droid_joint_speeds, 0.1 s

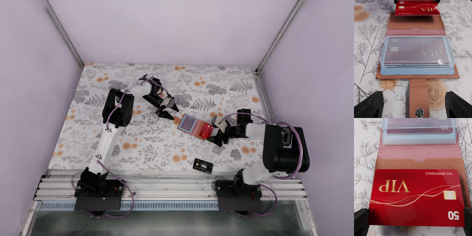R joints -4 91 32 -12 -43 -62, 273 -211 29, 29 66 -69, 91 -42 -3, 84. L joints -23 150 119 -66 64 97, 376 -17 34, -39 -81 -44, -90 43 1, 58. Camera -110 4 850, 49 -4 -87, 0 -100 4

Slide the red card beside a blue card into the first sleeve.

[0.35, -0.03, 0.18, -0.13, 0.39, 0.35, 0.14, 0.00, 0.00, 0.00, 0.00, 0.00, 0.00, 0.38]
